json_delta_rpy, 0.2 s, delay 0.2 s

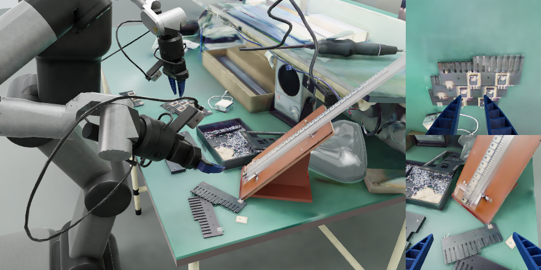R 247 -313 151, 78 23 -58, 28 -96 0, 102. L 336 232 84, 12 4 -99, -35 94 0, 29. Camera -38 -1056 705, 29 80 -52, 94 -35 0

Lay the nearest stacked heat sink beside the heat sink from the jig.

{"left": {"position": {"x": 1.6, "y": 0.6, "z": -13.8}, "rotation": {"roll": 0.5, "pitch": -0.1, "yaw": -0.3}, "grip": 0.29}}
